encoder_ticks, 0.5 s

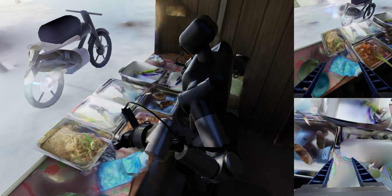R joints 40 -49 -38 -130 110 -62 79, 255 -429 105, 54 10 -83, 16 -99 -1, 60. L joints 33 41 71 -130 -72 -81 -56, 247 405 290, 75 -32 -57, -42 -91 -4, 101. Camera -99 923 926, 34 -74 -58, -91 -41 0
2498,1494,1617,564,3301,1346,2949,60,2429,2516,2856,567,1233,1131,1414,101

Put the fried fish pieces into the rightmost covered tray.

2326,1373,1817,556,3303,1328,2903,66,2429,2516,2856,567,1233,1131,1414,101
